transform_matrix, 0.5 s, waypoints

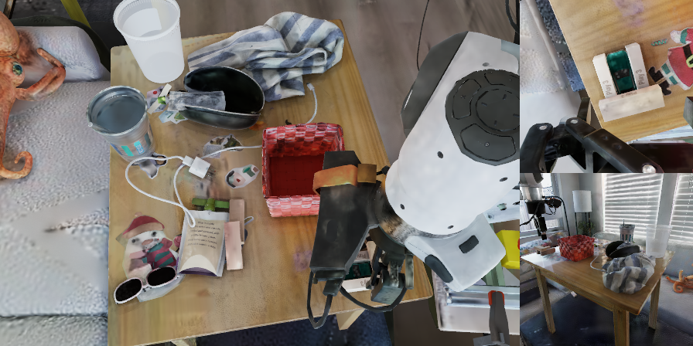R 303 250 82, 1 2 -100, -13 -99 -2, 88. Camera 452 415 660, 3 -45 -89, -100 -5 -1
matrix: 0.992 -0.126 0.014 0.303 -0.126 -0.992 0.018 0.250 0.011 -0.020 -1.000 0.082; gripper: 0.088

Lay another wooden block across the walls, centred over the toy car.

matrix: 0.655 -0.756 0.001 0.359 -0.756 -0.655 0.006 0.249 -0.003 -0.005 -1.000 0.085
